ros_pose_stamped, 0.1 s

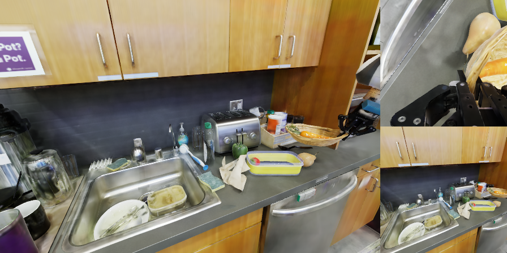R 355 -247 160, 30 22 -93, 71 60 37, 12. Camera -17 600 485, 89 -30 -34, -34 -94 -6
pose: {position: {x: 0.3545, y: -0.2468, z: 0.1604}, orientation: {x: 0.417, y: 0.889, z: 0.167, w: 0.092}}
gripper: {position: 0.0122}

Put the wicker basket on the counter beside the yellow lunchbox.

pose: {position: {x: 0.3251, y: -0.3122, z: 0.1535}, orientation: {x: 0.511, y: 0.837, z: 0.164, w: 0.109}}
gripper: {position: 0.0002}
